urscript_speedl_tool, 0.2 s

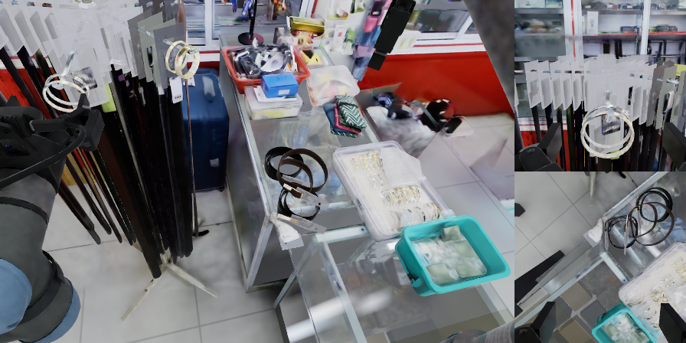R 253 287 503, 0 100 0, 44 0 90, 87. L -271 338 370, -19 7 98, 98 0 19, 87. Camera 972, 9 79 61, 99 -12 0

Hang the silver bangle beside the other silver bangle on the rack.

speedl(in_tool([0.000, 0.000, 0.000, 0.00, 0.00, 0.00]), a=5) # right
rq_move(0) # right
speedl(in_tool([0.007, -0.001, -0.010, 0.00, 0.00, 0.00]), a=5) # left
rq_move(0) # left
